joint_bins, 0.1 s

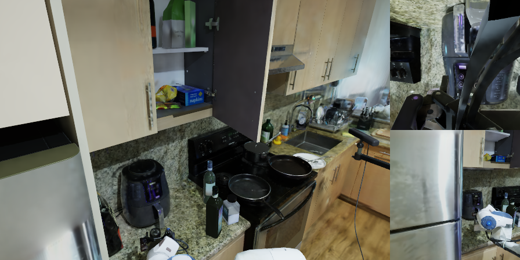R joints -37 -77 93 -159 8 165 83, 455 177 199, 83 -48 -27, 50 87 -1, 84. Camera -249 560 1019, 70 -61 -38, -65 -76 0

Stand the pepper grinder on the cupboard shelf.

129 127 129 129 128 126 129 243
